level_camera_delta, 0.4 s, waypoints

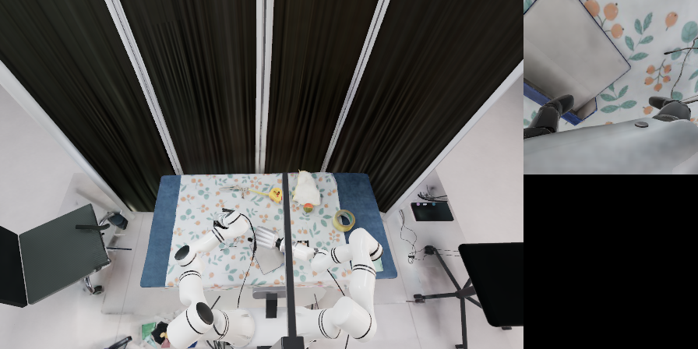R 8 1266 454, -16 97 20, -96 -20 22, 84, tips -4 79 138, -11 149 141, -19 85 83, -35 87 75, -51 85 66. L -150 1287 488, 16 85 -50, -26 52 81, 0, tips -2 100 106, 16 108 137, 24 79 93, 38 81 81, 52 81 67. Camera 1362, 1 84 54, 100 -1 0

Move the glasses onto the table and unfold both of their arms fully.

R496517530504497496499t500500500i500500500 L493531524508500503500t500500500i500501500
